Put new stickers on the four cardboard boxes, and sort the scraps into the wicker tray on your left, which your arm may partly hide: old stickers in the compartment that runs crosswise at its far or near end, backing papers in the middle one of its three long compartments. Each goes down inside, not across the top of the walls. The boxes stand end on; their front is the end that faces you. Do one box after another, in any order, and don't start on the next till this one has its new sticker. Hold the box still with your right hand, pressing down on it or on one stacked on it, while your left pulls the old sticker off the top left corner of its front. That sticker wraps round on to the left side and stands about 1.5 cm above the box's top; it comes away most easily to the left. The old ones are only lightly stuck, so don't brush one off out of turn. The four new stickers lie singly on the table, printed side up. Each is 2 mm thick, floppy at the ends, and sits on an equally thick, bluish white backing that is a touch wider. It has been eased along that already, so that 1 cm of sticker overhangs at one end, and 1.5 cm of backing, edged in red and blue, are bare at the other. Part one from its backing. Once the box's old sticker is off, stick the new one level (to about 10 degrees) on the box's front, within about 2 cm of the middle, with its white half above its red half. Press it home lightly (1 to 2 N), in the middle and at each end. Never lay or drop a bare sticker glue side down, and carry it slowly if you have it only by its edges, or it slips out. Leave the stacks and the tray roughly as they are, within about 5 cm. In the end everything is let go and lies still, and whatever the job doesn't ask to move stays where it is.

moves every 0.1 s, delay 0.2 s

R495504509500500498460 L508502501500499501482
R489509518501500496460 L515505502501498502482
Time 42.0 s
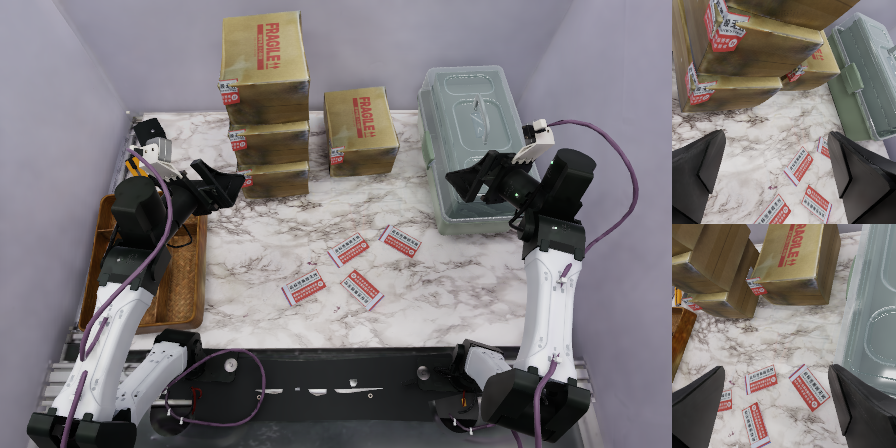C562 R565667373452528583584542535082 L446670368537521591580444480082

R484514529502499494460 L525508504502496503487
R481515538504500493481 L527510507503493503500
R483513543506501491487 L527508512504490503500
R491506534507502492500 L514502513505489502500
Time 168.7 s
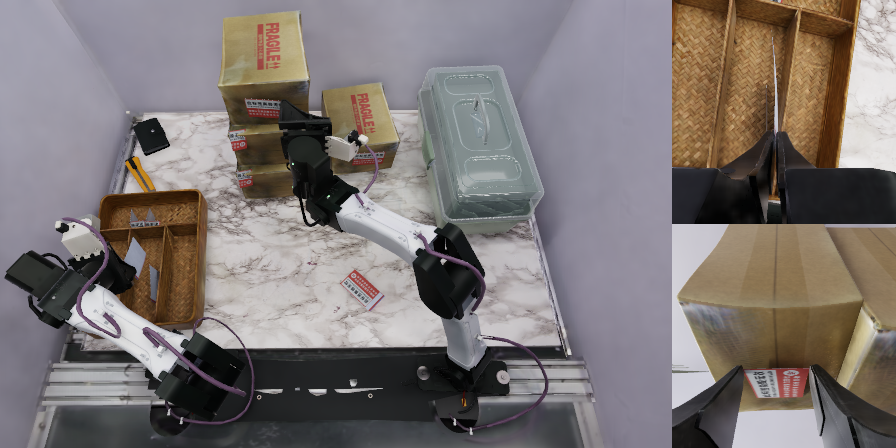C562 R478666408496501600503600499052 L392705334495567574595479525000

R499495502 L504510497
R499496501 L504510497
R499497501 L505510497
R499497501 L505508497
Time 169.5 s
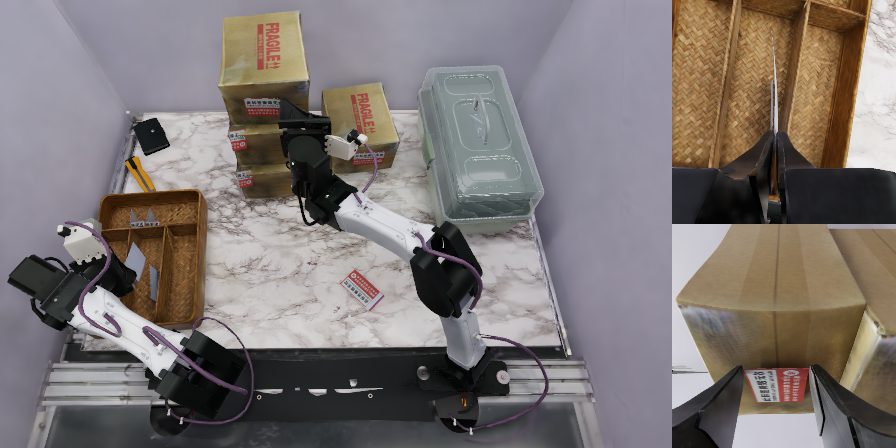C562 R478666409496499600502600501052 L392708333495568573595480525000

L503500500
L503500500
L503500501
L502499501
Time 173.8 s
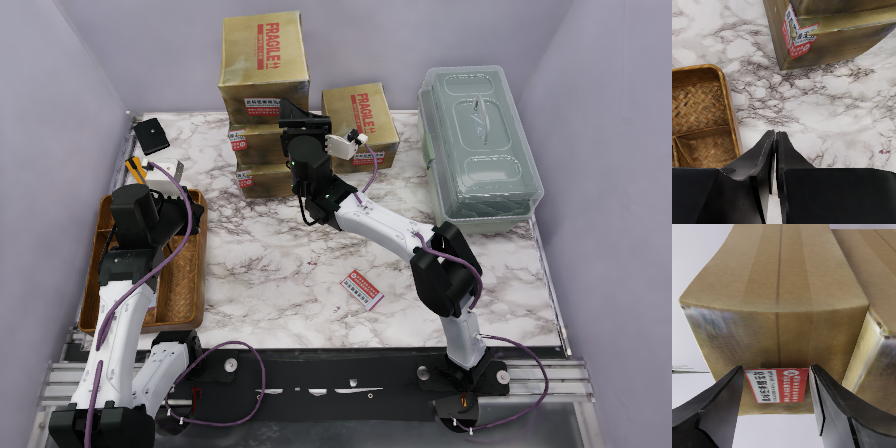C562 R478665409496499600501600501052 L431691368523544587597485482000

L511457536516498501500
L518451539518500501500
L515454534517499501500
L514454534517499501500
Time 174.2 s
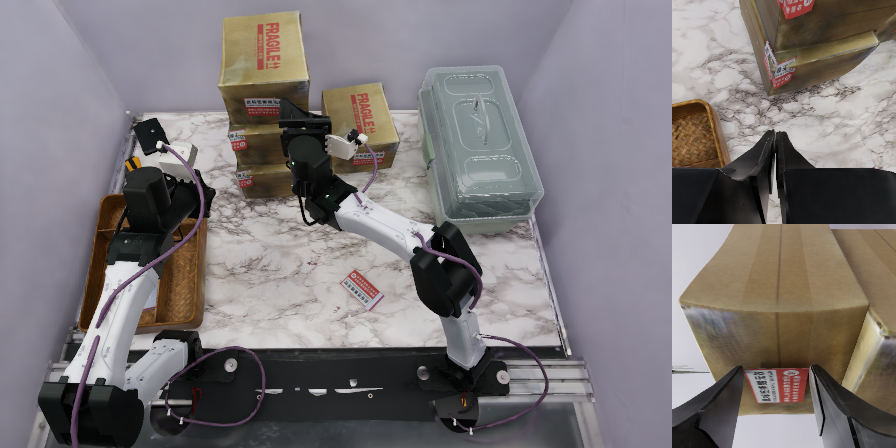C562 R478665409496499600501600501052 L437687376527540587596487476000

L514454535517499501500
L519450540518500501500
L514456534516499501500
L514456533517499501500
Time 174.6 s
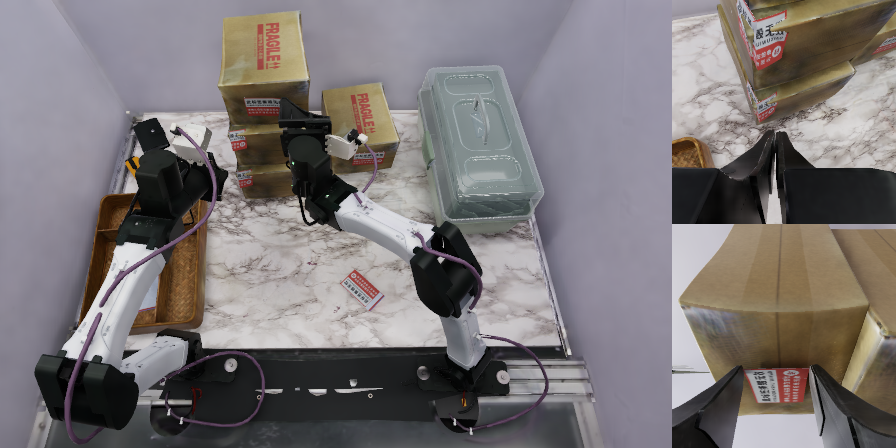C562 R478665409496499600502600501052 L444680384532534588595489470000

L515454533517500501500
L518451535518501501500
L516455533517500501500
L511460529515499501500
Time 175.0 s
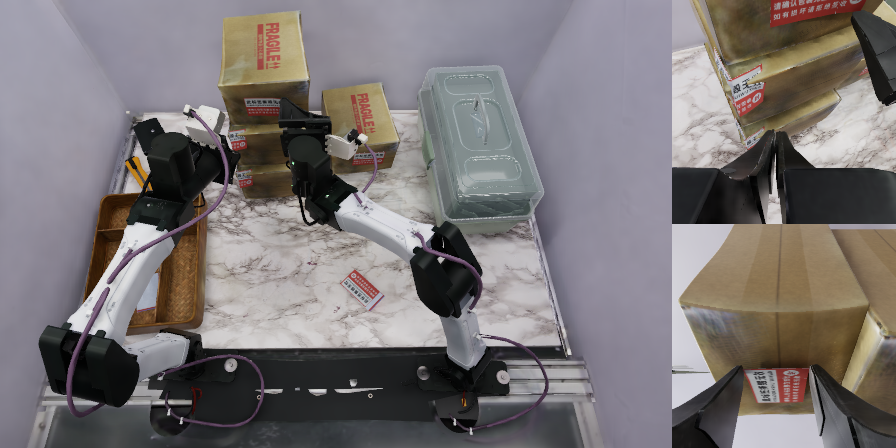C562 R478665409496499600502600501052 L450675392537528589593492464000

L507463525514499501500
L505464524513498501500
L504467522513498500500
L504469519512498500500
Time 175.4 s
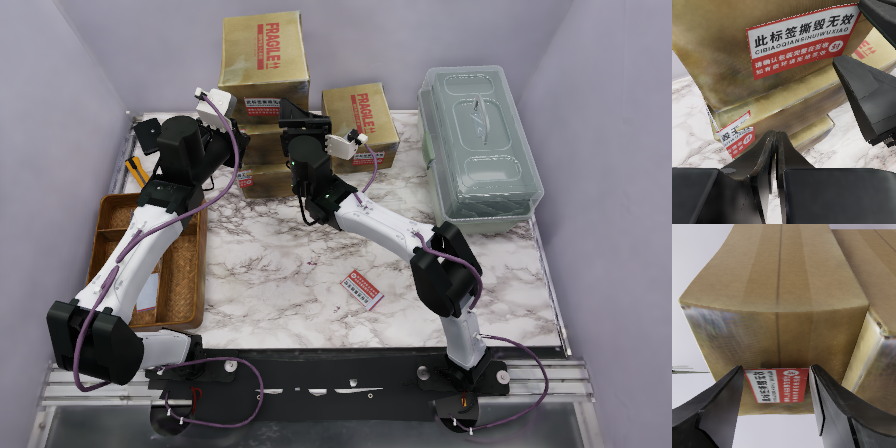C562 R478665409496499600502600501052 L454671398539524589592495461000

L503470517511498500500
L502471514511498500500
L501471515510497500500
L500473515510497500500
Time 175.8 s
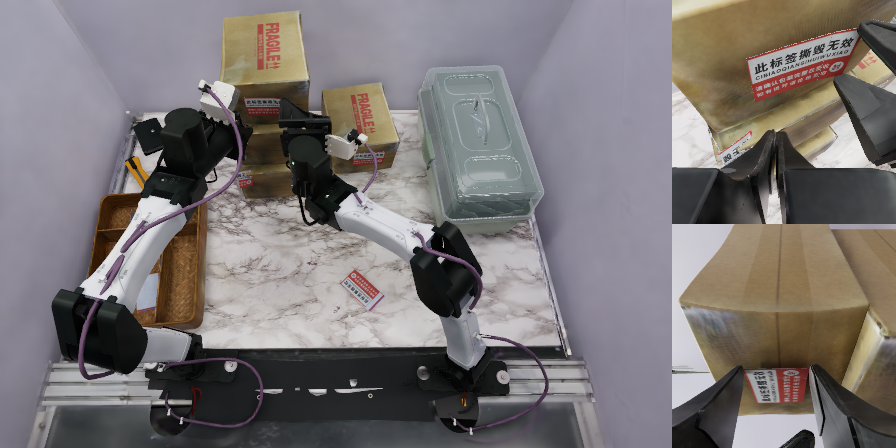C562 R478665409496499600502600501052 L455669401539522589592496461000

L500474517509497499500
L500477514509497499500
L499477511509497499500
L498475509509497499500
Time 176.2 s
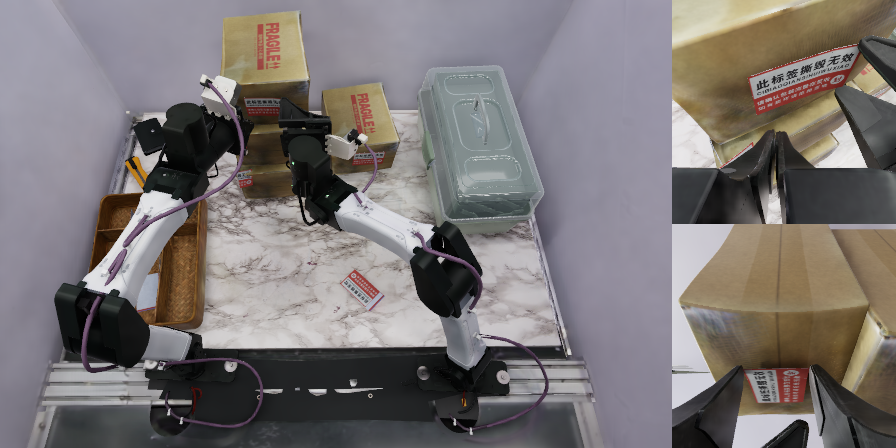C562 R478665409496499600502600501052 L456669403539522589592497460000

L498475508509497499500
L498475508509497499500
L498477507508497499500
L498485506506498500500
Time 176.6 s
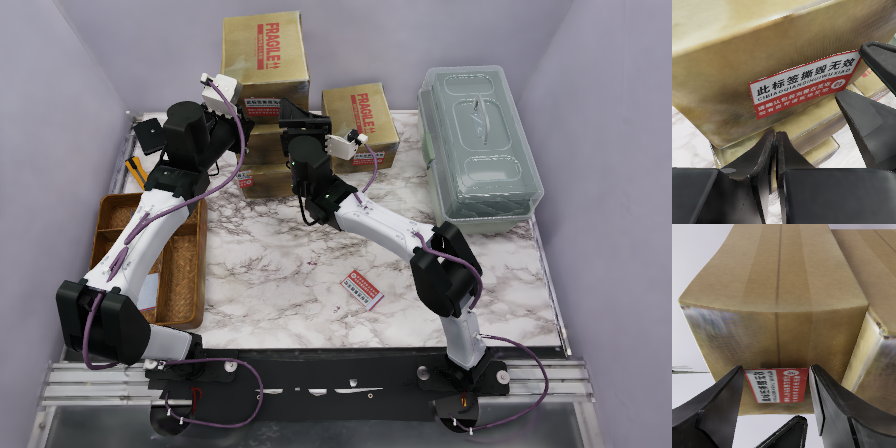C562 R478666409496499600502600501052 L456667404539519590592497460000

L498494504503498500500
L499500502
L499503501
L500503500
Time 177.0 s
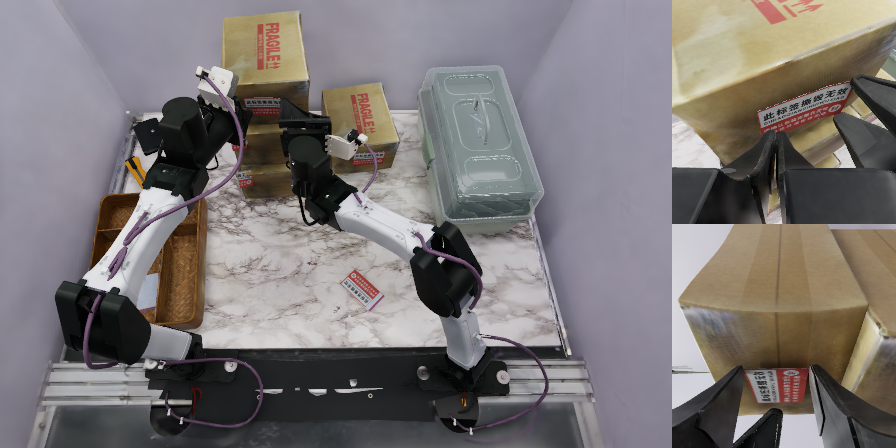C562 R478666409496499600502600501052 L456662406538513591592499461000

L500503499
L500503499
L500503499
L500503499
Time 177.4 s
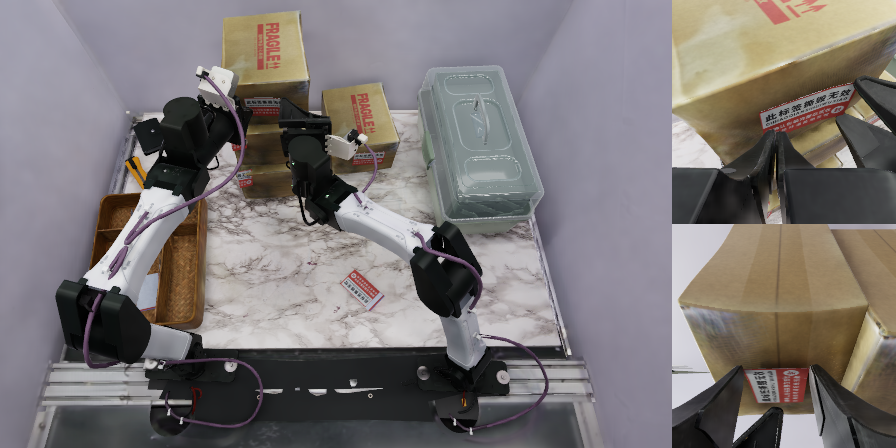C562 R478666409496499600502600501052 L456663406538514592593499462000

L500503499
L500502499
L500503499
L500502501
L500502502
L499502505
L499502508
L499500507
L499497506
L500494505
L499492504
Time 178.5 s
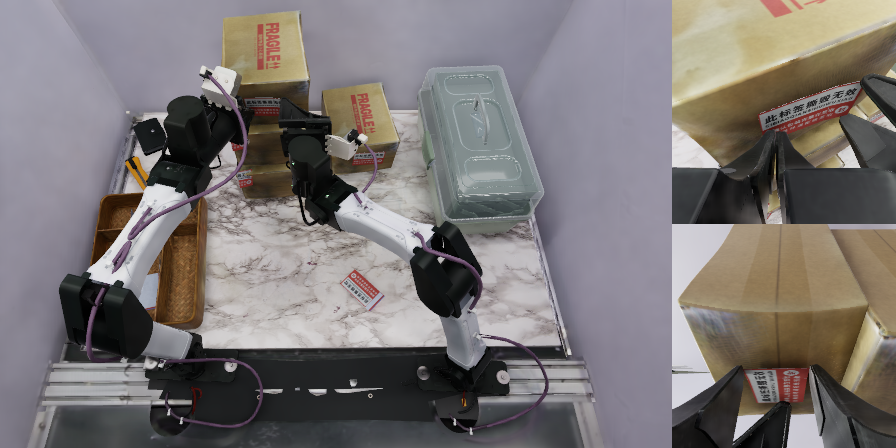C562 R478666409496499600502600501052 L456665408538516591593499462000

L499493503
L499495502
L499495502
L499495502
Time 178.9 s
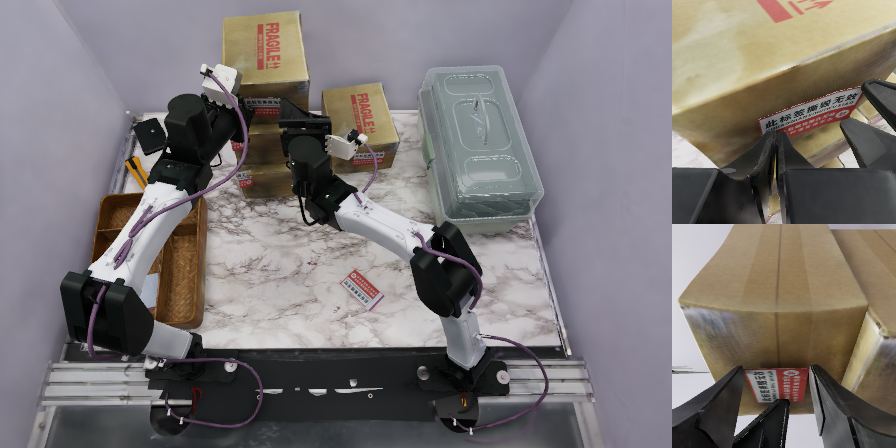C562 R478666409496499600502600501052 L456664408538515591593499462000

L499495502
L498496501
L499496500
L499496500
L499497500
L498498501
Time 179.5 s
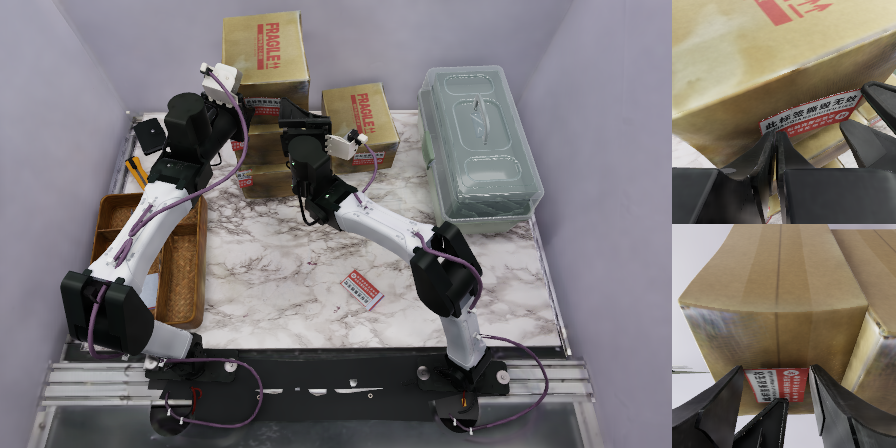C562 R478666409496499600502600501052 L456664408538515591592499462000

L499499501
L499499501
hold
hold
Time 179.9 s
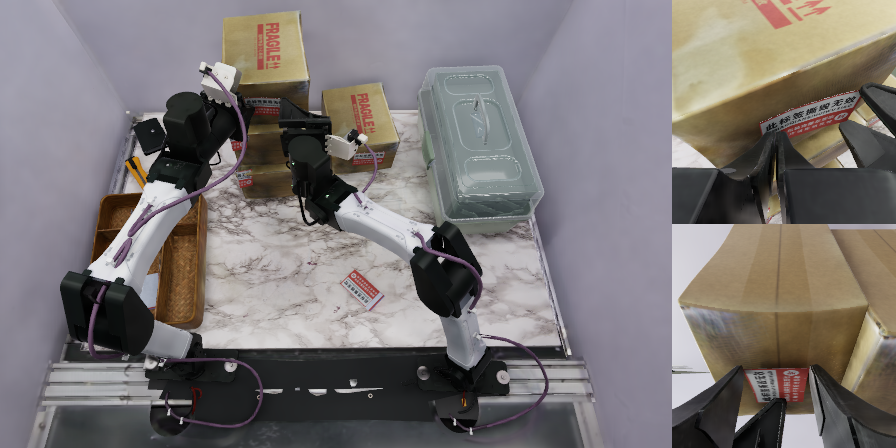C562 R478666409496499600502600501052 L456663408538515591592499461000

L499499501
L499499502
L499499502
L499499502
L499499502
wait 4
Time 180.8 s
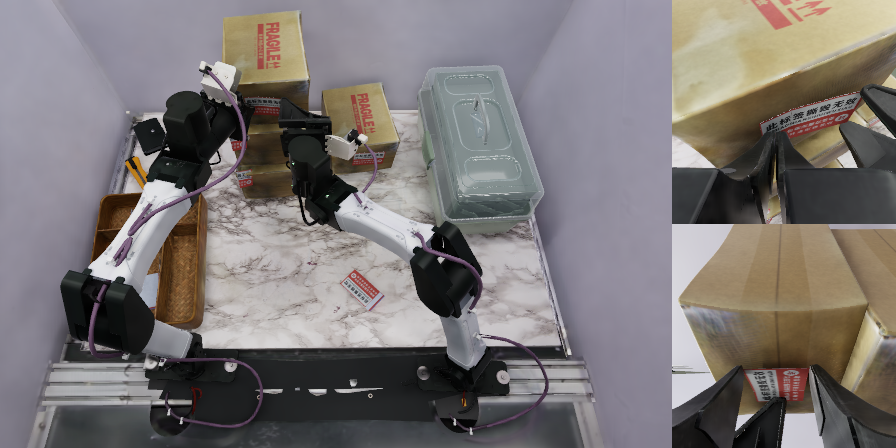C562 R478666409496499600501600501052 L456663409539515591592499461000

R500500500500500500522
R499500500500500500522
R500500500500500500517
hold
hold
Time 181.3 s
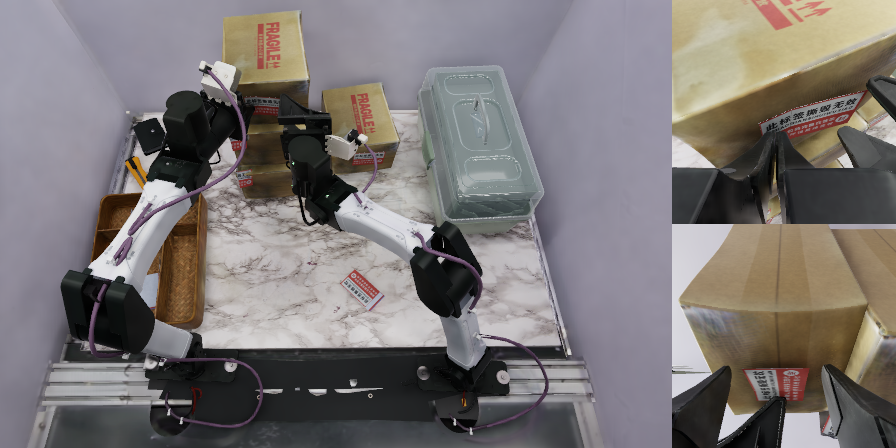C562 R478666409496499600501600501073 L456663409539515591592499461000

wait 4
R503500497
R506500493
R513499486
R519493480
R521482477503499500460
R520473478506499498460
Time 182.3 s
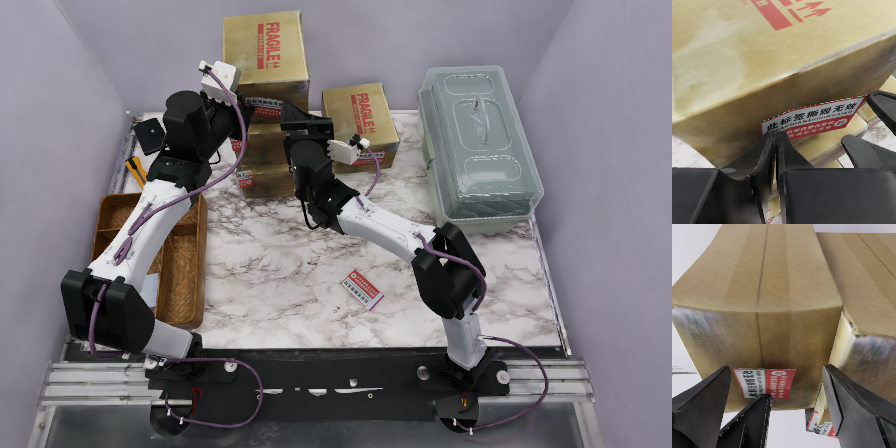C562 R481670406496502600505600498073 L456663409539515591592499461000

R511461484509497492465
R502456490511495485491
R495455496512493479494
R491454500513492476500
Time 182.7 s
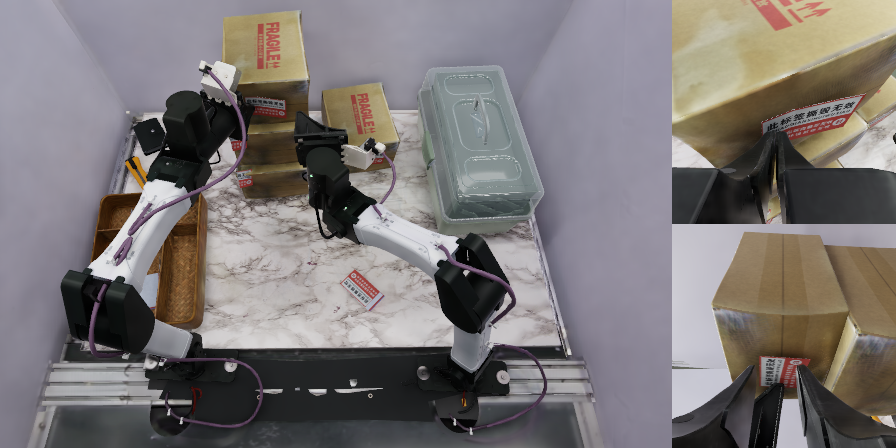C562 R487662401496498600510599503027 L456663409539515591592499461000

R491450502515491476500
R491449501515490475500
R490454502515490474500
R489457502515490473500
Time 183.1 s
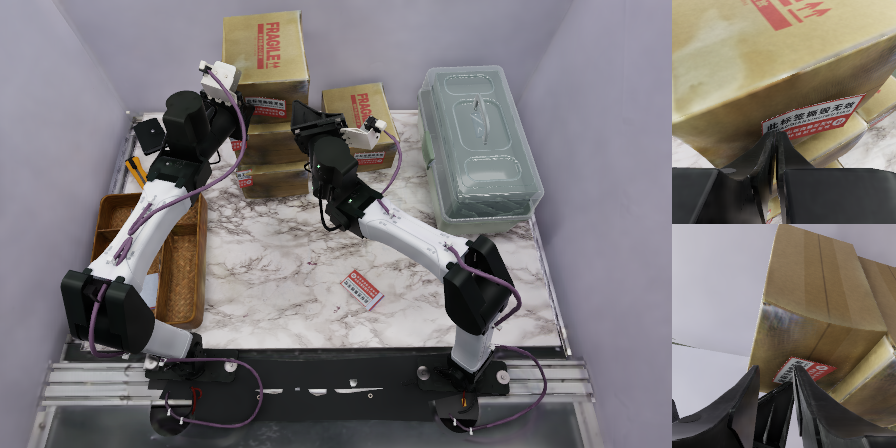C562 R486652402488490599531594513026 L456663409539515591592499461000

R488462503515490473500
R487469505514490472500
R485477507513490471500
R484484510512490470500
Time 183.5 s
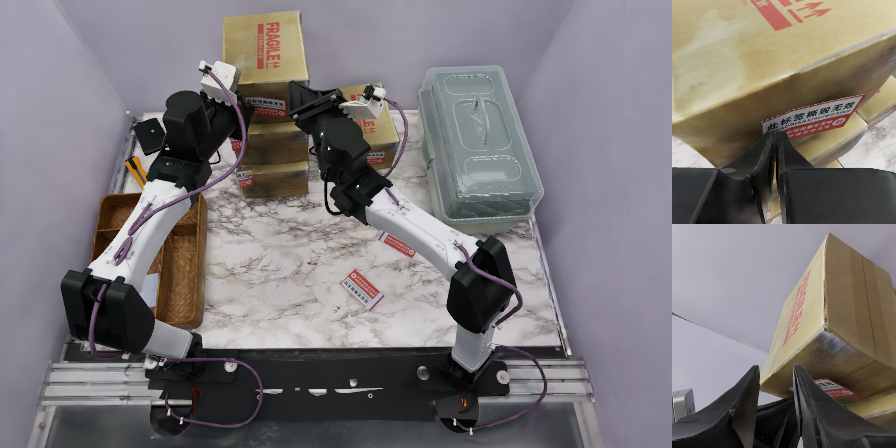C562 R485639403478480596548583528026 L456663409539515591592499461000

R481493514512490470500
R479502517511490469500
R478509519510490468500
R479509519510490469500
